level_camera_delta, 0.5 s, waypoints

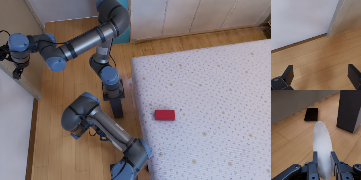R -205 1592 350, 69 48 -54, -63 5 -77, 24. L -645 862 579, -46 88 10, 16 -2 99, 88. Camera 1228, 0 88 47, 100 0 0

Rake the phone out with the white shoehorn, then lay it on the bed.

R520410500495499495477 L500500500500500500501
